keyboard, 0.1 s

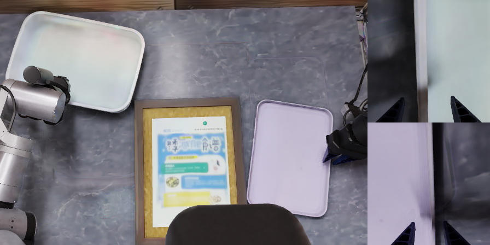R 398 1098 164, -28 94 -21, 96 25 -16, 31. L -324 1066 326, -8 95 31, 20 -29 94, 49. Camera 1123, 0 97 24, 100 0 0

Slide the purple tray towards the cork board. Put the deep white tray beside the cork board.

R> f1 x5 L> f2 w1 x4
